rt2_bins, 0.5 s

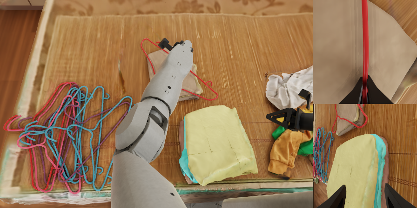R 388 -198 187, 42 64 -64, 2 -71 -70, 50. L 757 87 44, 45 -5 -89, 63 -69 36, 5. Base. Head 0 65. Camera 137 257 914, 41 -6 -91, -8 -100 3

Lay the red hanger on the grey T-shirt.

0 128 128 128 128 128 128 112 123 123 135 127 128 126 164 128 128 128 128 128
